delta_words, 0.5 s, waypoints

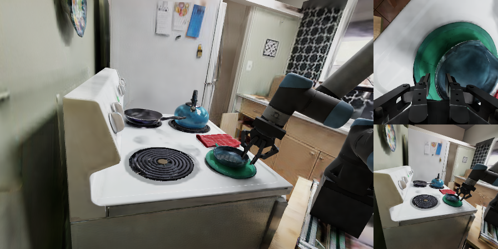R 264 281 580, -21 97 12, -84 -25 48, 25. Camera 323, 5 31 95, 99 -14 0

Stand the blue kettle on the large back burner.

R right 7 up 56 away 4 ccw 1 open 3
